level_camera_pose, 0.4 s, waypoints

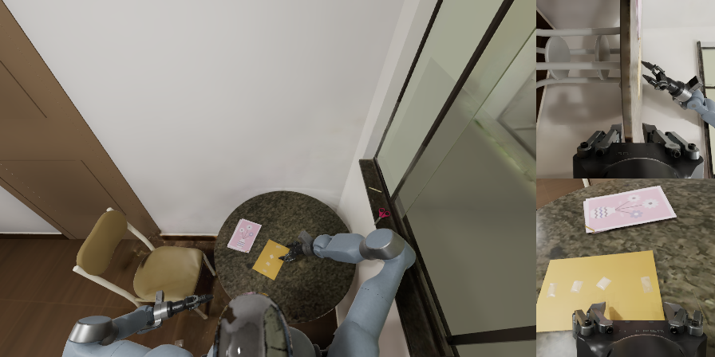R 50 1213 577, -60 76 26, 50 11 86, 79. L -303 1216 357, 94 12 31, 12 -99 4, 28. Camera 1224, -2 74 68, 100 2 0
R513803394440576526550511586079 L424804339594512531512401504028

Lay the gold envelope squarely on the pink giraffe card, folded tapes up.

R507803382443574536563512577079 L424804339594512531512401503027
